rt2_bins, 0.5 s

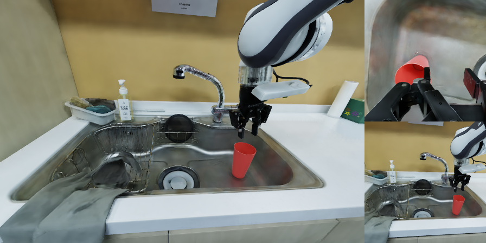R 595 81 82, -6 -13 -99, -15 98 -12, 49. Camera 220 361 313, 89 -12 -44, -11 -99 5

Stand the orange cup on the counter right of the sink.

0 155 124 107 128 120 127 110
